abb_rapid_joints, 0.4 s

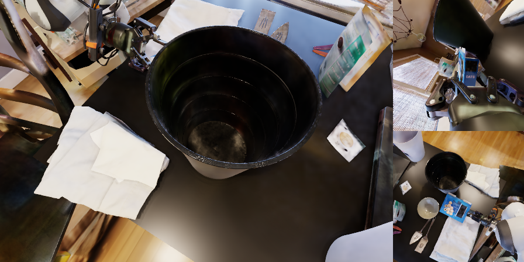R joints -25 34 -18 -157 127 80 59, 433 -124 87, 97 22 -6, 6 -49 -87, 67. Camera 808 -414 537, -29 35 -89, 75 66 2
MoveAbsJ [-24.5,33.7,-18.0,-157.4,126.6,80.3,59.3], vmax, fine, tool0;
g_MoveTo 67.3;

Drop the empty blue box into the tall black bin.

MoveAbsJ [-22.6,33.4,-14.8,-155.0,131.1,84.3,60.6], vmax, fine, tool0;
g_MoveTo 67.7;
